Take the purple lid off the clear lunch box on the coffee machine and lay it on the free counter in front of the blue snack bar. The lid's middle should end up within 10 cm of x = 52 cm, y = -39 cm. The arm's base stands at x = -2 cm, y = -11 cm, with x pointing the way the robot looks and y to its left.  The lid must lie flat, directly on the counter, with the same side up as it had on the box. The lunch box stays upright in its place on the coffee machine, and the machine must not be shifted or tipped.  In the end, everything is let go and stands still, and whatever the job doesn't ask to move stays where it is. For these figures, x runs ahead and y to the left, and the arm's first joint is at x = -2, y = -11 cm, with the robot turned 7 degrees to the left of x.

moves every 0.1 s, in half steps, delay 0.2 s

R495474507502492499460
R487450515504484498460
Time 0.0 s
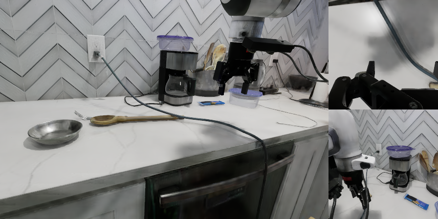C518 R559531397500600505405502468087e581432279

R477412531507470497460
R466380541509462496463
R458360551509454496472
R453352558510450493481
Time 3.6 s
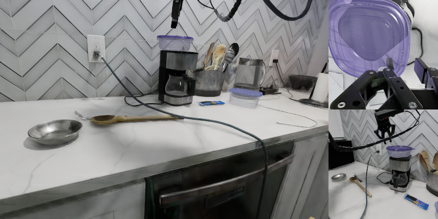C518 R510473460491595530486528405037e553451334

R496496502
R497496504
R499498503
hold
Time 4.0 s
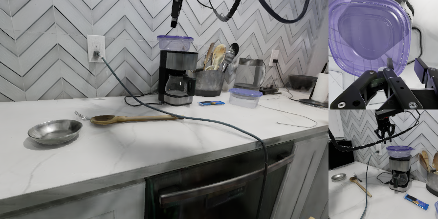C518 R509473460490595529488528405037e553452335

hold
hold
hold
hold
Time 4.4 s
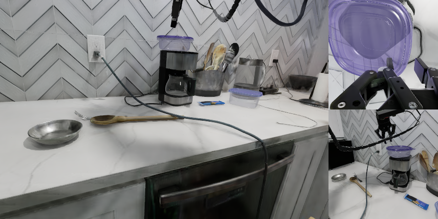C518 R509473461489595529488528405037e553453336

hold
R504512498498504501500
R507524497496508500500
R507536497494510501500
R507542497491512500500
R505540497492512502500
R503534496494512501500
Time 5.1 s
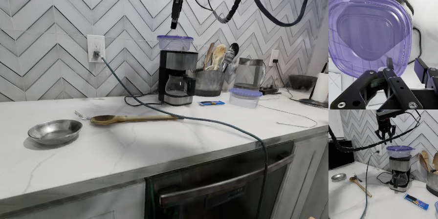C518 R510476460490596527487526404037e553454336

R502528495495510503500
R502526495496510502500
R502522495498508501500
R502520495498508501500
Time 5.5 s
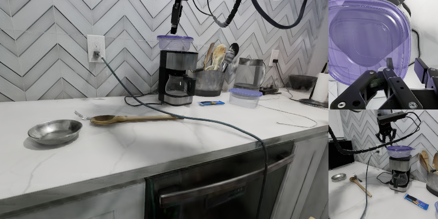C518 R510479461491596525485523404037e553454337

R501518497501508502500
R501512497501508502500
R501508497503506501500
R500504496503506501500
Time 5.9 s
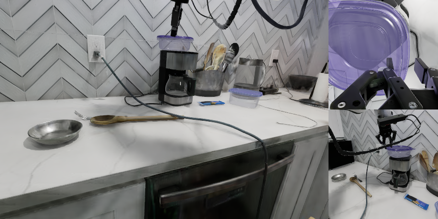C518 R510482460491597523485522404037e553454337

R500502496503506501500
R500502496503506501500
R500502496503506501500
R501504493
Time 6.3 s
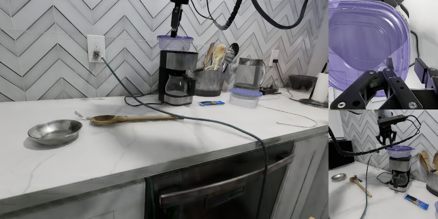C518 R510482461491597523484522404037e553454337

R502508490
R505512491
R505514496
R507512501
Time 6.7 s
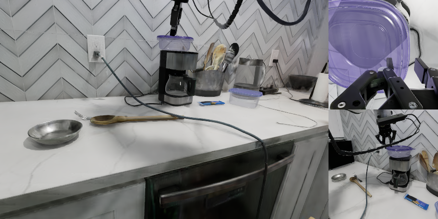C518 R509481460490596525482523404037e553453335

R506506504
R504502505
R502498504
R501496502
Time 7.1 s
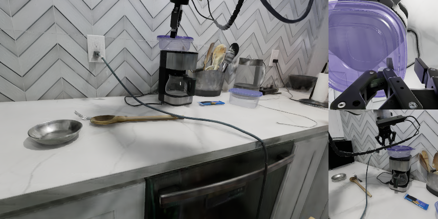C518 R510483460491597524482522404037e553452334

R499498503
hold
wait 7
R499498503500500500462
R501500502500500500462
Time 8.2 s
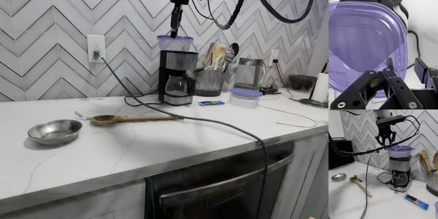C518 R510483460491597524482522404037e553452334

R501500502500500500464
R501502502500500500474
R501502502500500500482
R501502502500500500483
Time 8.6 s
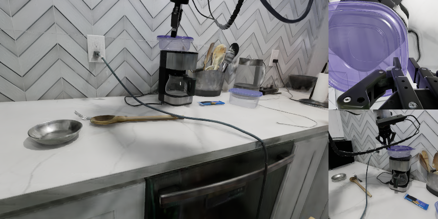C518 R510483460491597525482523404017e553452334

R501502502500500500483
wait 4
R500496500
R500492500
R500484500
R500476500
R501468497
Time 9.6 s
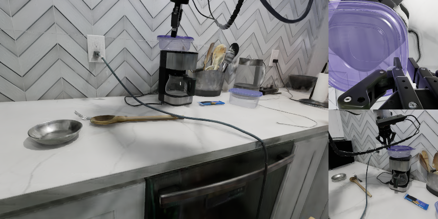C518 R510482460491596525482523404016e553452335

R502460495
R504460489499500503490
R506460486
R506474486
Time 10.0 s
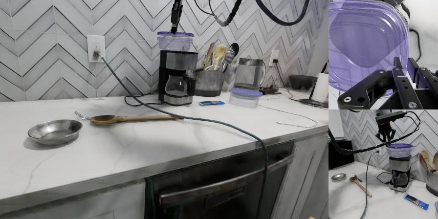C518 R510478460491596526482524405016e553453336

R506484486
R505490487
R502494486
R502494486
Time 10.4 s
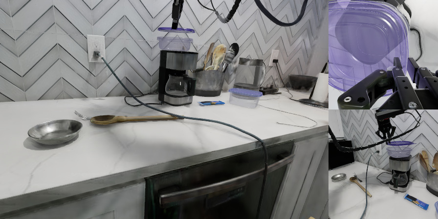C518 R510474460491596527482525405016e553453336

R501494488
R498496492
R497496493
R495498494
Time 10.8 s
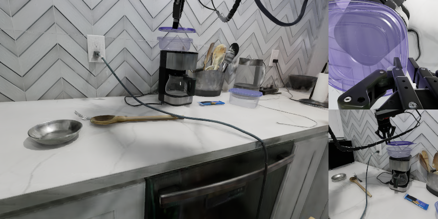C518 R511474459492596526482524405016e553453336

R496500495
R496500497
hold
hold
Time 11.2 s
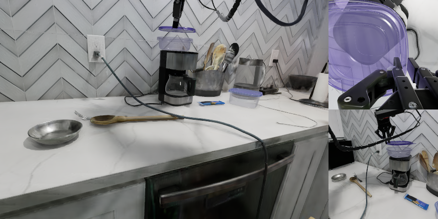C518 R511474458491596525482523405016e553453336

hold
hold
R522496485
R542492473
R567490459
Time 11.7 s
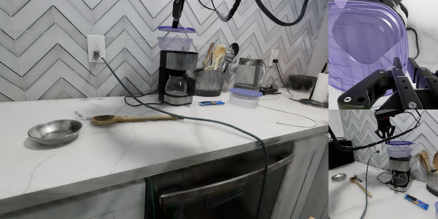C518 R511474458490596525482523404016e554452335

R582488449
R586490448
R590496443505496496490
R592502442505494496490
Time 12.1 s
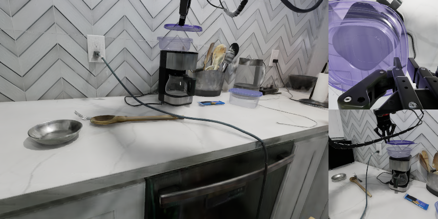C518 R518471454489596524479522405016e558447329

R595506443504494494490
R575510457504494494490
R576510459505494493490
R580512459505494493490
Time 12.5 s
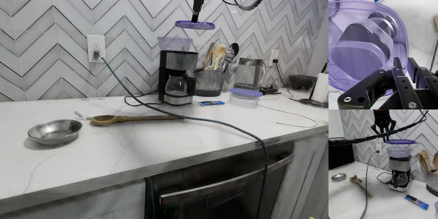C518 R530469446489597523479521404016e564440318

R590510457505496493490
R575508466506496495490
R578508464506494495490
R581508461506494495490
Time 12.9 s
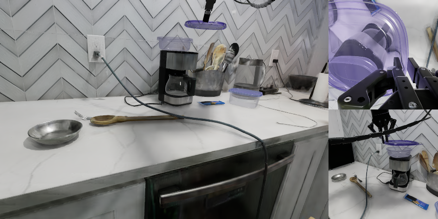C518 R541469438489597523479520404016e569436309

R591510458505494493490
R574508469506494495490
R577510465506494495490
R580512464506494495490
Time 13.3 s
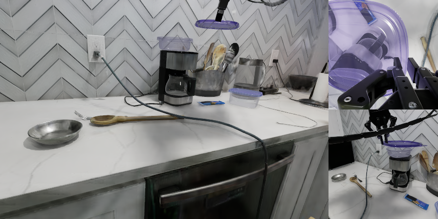C518 R551468432489597523479520404016e573433301

R590514461505496493490
R594526459505496493490
R593538457505494493490
R584544462506494495490
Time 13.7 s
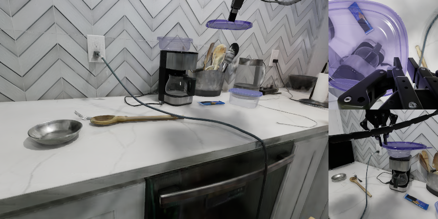C518 R560469427489597522479520404016e576432295

R575562466506494495490
R566574471506494495490
R559580474505494493490
R548588479505494493490
